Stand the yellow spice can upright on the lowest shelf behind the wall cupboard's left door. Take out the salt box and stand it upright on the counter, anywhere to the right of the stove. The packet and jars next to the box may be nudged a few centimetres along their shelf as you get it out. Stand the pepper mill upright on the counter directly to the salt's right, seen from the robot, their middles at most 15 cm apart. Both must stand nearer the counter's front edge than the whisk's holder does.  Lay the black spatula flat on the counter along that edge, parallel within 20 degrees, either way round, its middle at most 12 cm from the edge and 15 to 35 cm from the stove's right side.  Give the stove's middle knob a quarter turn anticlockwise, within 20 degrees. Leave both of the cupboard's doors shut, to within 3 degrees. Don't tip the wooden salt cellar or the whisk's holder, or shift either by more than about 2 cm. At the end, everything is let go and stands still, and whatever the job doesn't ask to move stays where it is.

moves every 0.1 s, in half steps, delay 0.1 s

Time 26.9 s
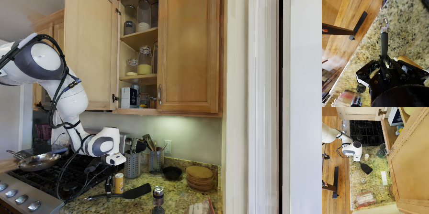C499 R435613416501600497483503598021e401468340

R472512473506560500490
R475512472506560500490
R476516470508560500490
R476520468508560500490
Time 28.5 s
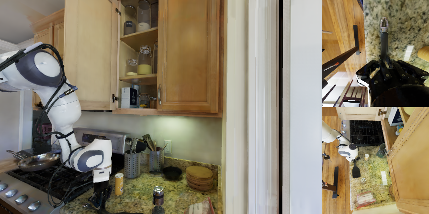C499 R429626408501600498540502592021e396472345

R494512500506502502490
R494512500
R494512500
R494512500
R494512500
R494512500
R494512500506502502523
R494510500506502502523
R494508500506502502523
R496502501506502502515
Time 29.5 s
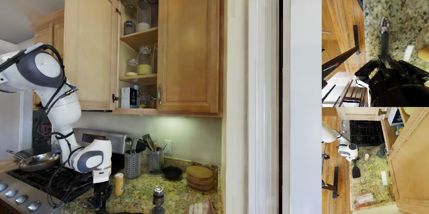C499 R429627408501600498540502592034e395472345

R498462501506500502506
R500500500500500500500
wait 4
R500468500
R500434500
R500382500500500500535
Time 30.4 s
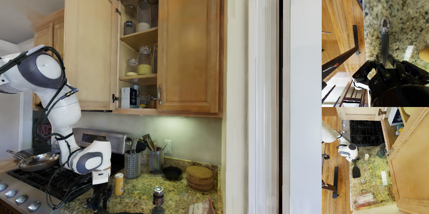C499 R428627409501600498540501592044e395472345

R497336497499500502535
R493302494501496502533
R491290489504492501523
R496310484513472500514
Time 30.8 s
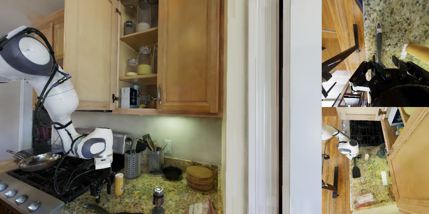C499 R430609412503600498538501592070e394464336

R499338481518454495500
R504384478523438492500
R506418479524428490500
R511442484526424489500
